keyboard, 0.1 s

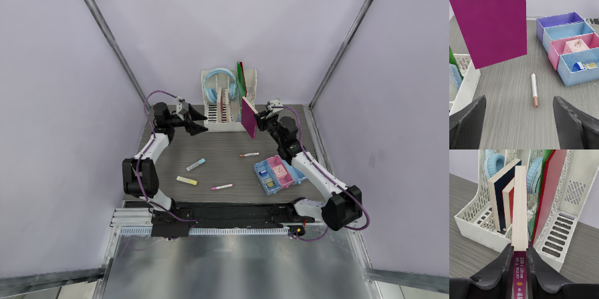R 132 634 554, -45 1 89, 89 -1 45, 12. L -111 666 535, 100 0 9, 9 0 -100, 60. Camera 966, -3 86 50, 100 3 0

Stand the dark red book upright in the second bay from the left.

R> a3 f1 q4 x12 L> a1 w1
